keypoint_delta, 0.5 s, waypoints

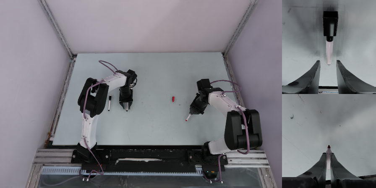R 266 913 422, -5 97 22, 81 17 -57, 8. L -121 953 483, -1 100 -6, 100 1 -1, 26. Camera 974, -3 86 51, 100 3 0

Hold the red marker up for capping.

R358497500435438575413454585 L493445487581451423591497461
